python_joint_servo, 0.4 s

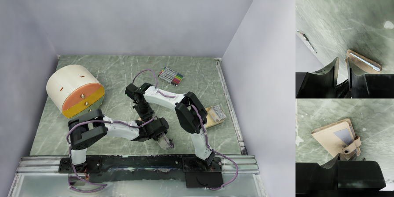R joints 49 120 92 -63 -1 20, 222 -24 42, -2 -1 -100, 48 -88 0, 0. L joints -72 107 58 -5 -17 70, 212 -76 34, 45 -45 -77, -54 56 -64, 19. Camera -180 10 948, 52 -4 -85, -1 -100 4
right.servo_j([0.860, 2.099, 1.604, -1.101, -0.009, 0.351])
right.gripper.move(0.000)
left.servo_j([-1.261, 1.875, 1.014, -0.081, -0.299, 1.222])
left.gripper.move(0.019)

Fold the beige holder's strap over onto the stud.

right.servo_j([0.869, 2.100, 1.619, -1.112, -0.012, 0.359])
left.servo_j([-1.260, 1.878, 1.005, -0.113, -0.276, 1.217])
left.gripper.move(0.020)
